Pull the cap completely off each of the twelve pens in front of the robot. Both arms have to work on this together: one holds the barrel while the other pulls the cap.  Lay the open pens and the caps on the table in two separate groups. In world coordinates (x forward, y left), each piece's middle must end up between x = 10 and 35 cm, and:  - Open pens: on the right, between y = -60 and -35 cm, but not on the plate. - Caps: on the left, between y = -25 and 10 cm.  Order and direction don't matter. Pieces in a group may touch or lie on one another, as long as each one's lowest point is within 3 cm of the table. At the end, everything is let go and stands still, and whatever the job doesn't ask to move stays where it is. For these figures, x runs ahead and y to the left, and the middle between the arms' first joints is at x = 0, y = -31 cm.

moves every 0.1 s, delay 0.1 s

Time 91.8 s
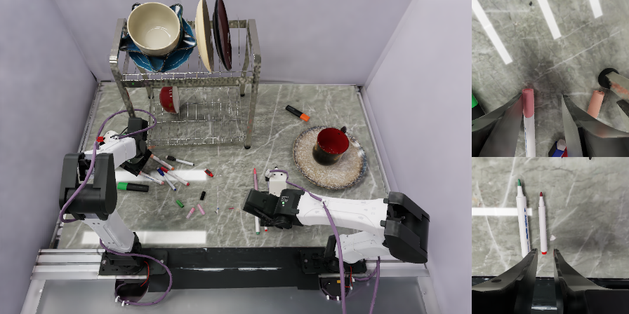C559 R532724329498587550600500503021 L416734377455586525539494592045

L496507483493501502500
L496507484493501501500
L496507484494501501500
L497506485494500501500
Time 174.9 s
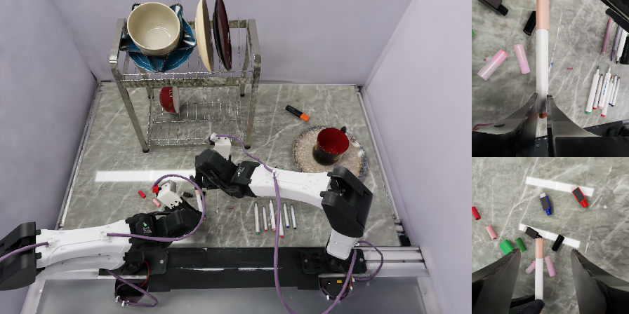C559 R480710355459568560591534524060 L479722329530564571576439523012

R489497501501497504500 L510474509509495489490
R490497501501497504500 L508475510508495490490
R490496501501497504500 L508476510507495490490
R490497500501497503500 L508477509507496491490
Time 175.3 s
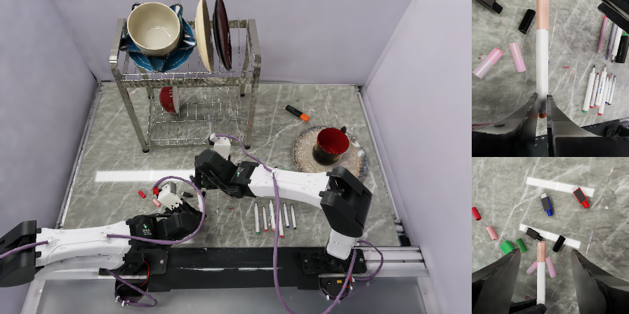C559 R479710355458568560591534524060 L480721329530562572575438523012

R492498500501497503500 L508477509507496491490
R494499500500497502500 L507478508506497492490
R496498500 L506482506505497493490
L504487505503498495490
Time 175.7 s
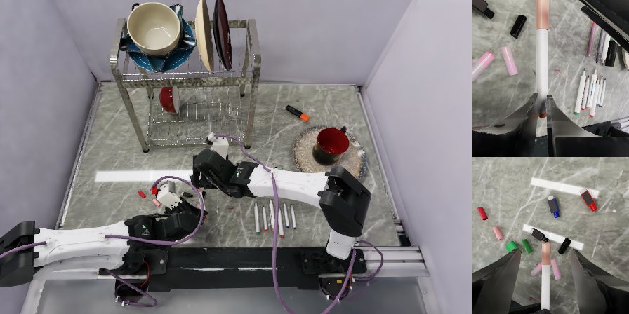C559 R477709355455566559589537527060 L481718331531557576570432522012

L504492503
L503495501
L502496500
R501500502 L501498500
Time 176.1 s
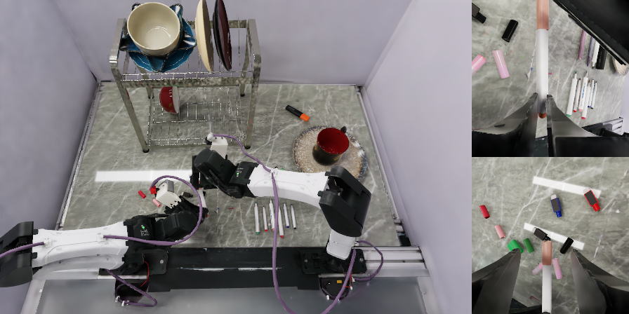C559 R477709355454566559589537528060 L482716331532555577568430521012

hold
L499502499
L499502499
L500502499
L499502499
L499502499
hold
L500502499
L500502499
R497510499501501499500 L500501499
R493520498 L500500500
R492523498
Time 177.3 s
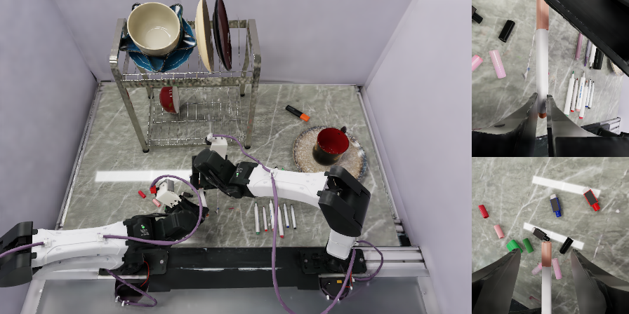C559 R477711355455567559589536527060 L482715332532554577568430521012

R492521498
R495513498501502501460
R498509499501502502460
R500507500501502501460
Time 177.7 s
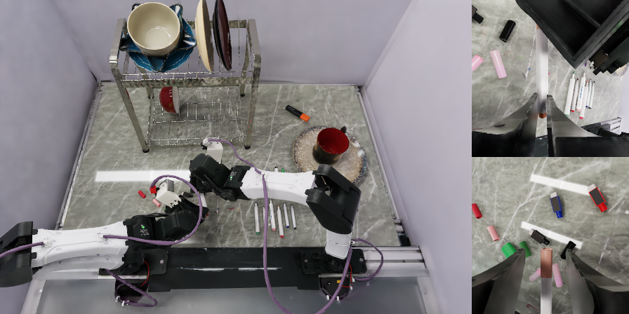C559 R474716355455567558589536528023 L482715331532555577568430521012

R502507499501502501478
R503505499501502500483
R503503498500502501490
R503502498500502500490
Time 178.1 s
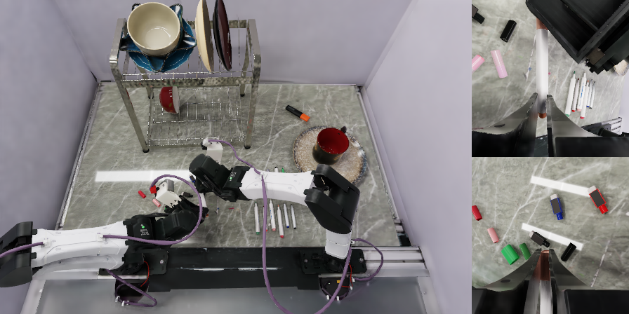C559 R474716355455567559589536528011 L482715331532555577568430521012

R503503498500502500490
R502497504502503502490 L504500496499503499490
R502492510504505504490 L507501492497505499490
R502482521508509506490 L511501485494509498490
R501471532511512509490 L515502479492512498490
R501461541515515512490 L518503472490515497490
R501451551518519515490 L522504466487519496490
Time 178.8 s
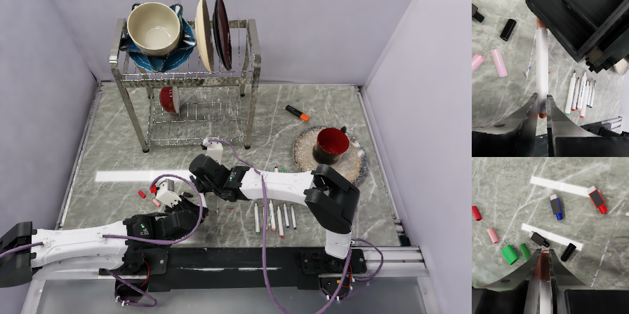C559 R474716355455566560589535527011 L482715331533556576569431522012

R497451563518518515490 L524505457487518496490
R489457561514513514490 L517507459491512498490
R491481542506509502490 L498506474495501500490
R498507524500508490490 L481505491497491500490
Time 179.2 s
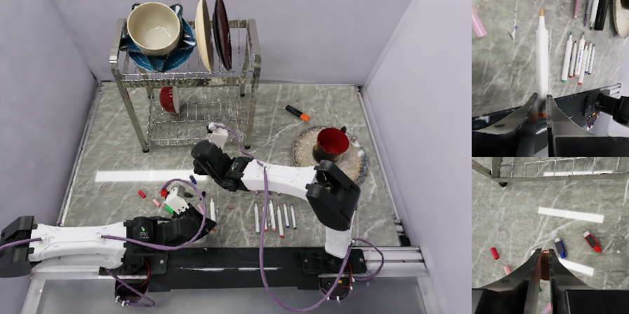C559 R472705371458553574588542520011 L489715319549562562569430515012

R508527502496508480490 L463504514500483501490
R517536489493508474490 L454502525502480501490
R521539480492508472490 L455504526502482502490
R521539477492509471490 L458512523502484506490
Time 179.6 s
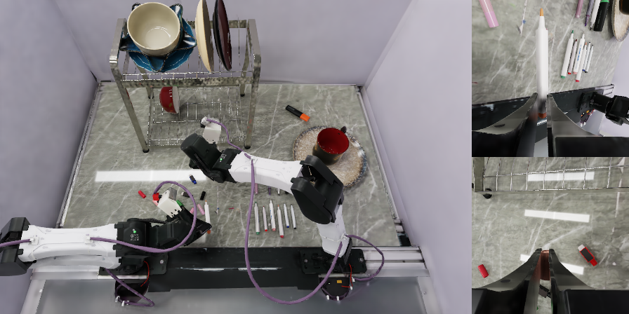C559 R471711375470560575594530514011 L484713319546561564564427524012

R523540478493509473490 L469519513501490508490
R526541480494509475490 L478522506501494509490
R525541485496508482490 L484519503501497508490
R521539490498506488490 L487516503501497506490
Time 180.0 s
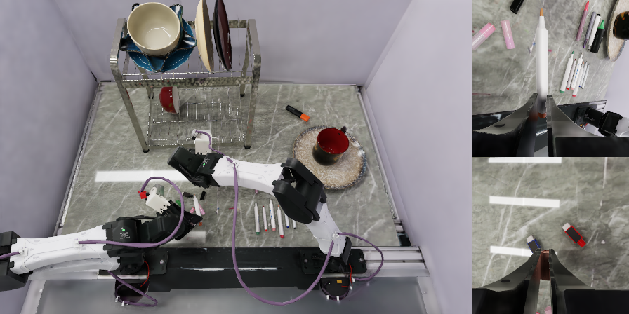C559 R475725368490571570600506508011 L477713323540561568562427529012

R515529496501505494490 L489514503501497506490
R512523498502504496490 L489514503501497506490
R509518499502503497515 L490512503502498505490
R506513501502503498515 L493507503502498504490
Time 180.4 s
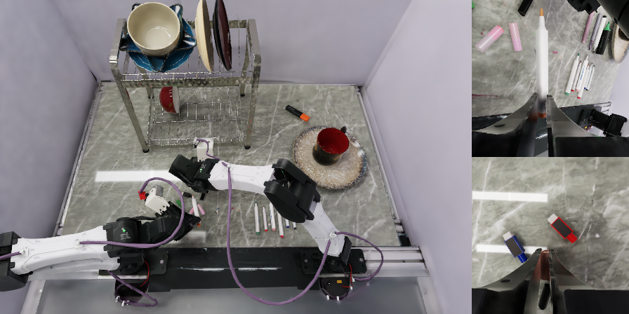C559 R477732367494572569600502506011 L476716323537563568564429530012

R506510501502503498513 L496503503
R507507500502503498500 L499499502
R507499500502503498500
R508490500502503498500
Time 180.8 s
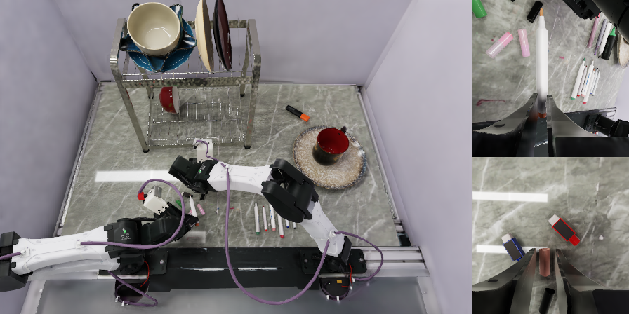C559 R476733367494572569600502506025 L474717324535562570565430530012

R513477501502504498500
R517465502502505498500
R529461506502507499500 L506500502500503507490
R539458509502509500500 L511501505501505515490
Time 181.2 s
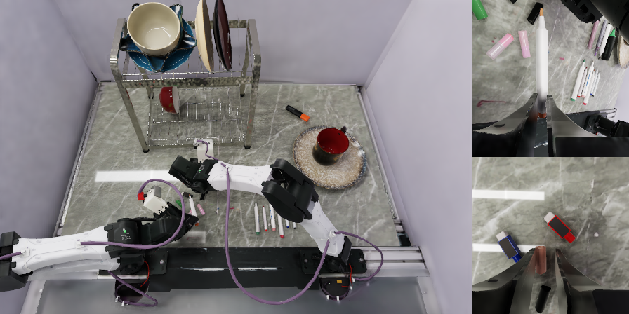C559 R478732367497574568600499505025 L474717324534563570566431530012

R550461513502511501500 L517499507501507521490
R559472514501512500500 L523492510502509520490
R561483511500512498500 L525487511503510518490
R559489508500511498500 L524488512504510518490
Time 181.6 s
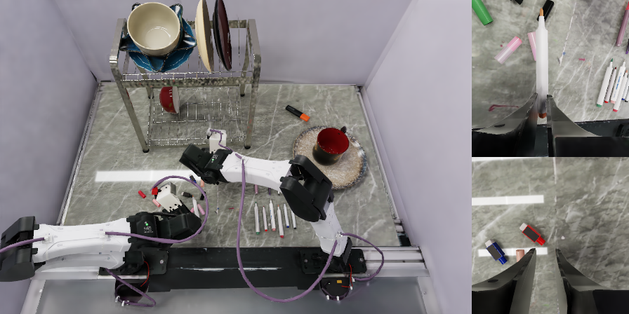C559 R491723372502573568600501496025 L478721325520572566585454525012

R555489507500510498500 L523489512503510519490
R554487508501510499500 L521492511502510521490
R552485510501510501500 L518493510501511523490
R552485509502510501500 L515494510500511524490
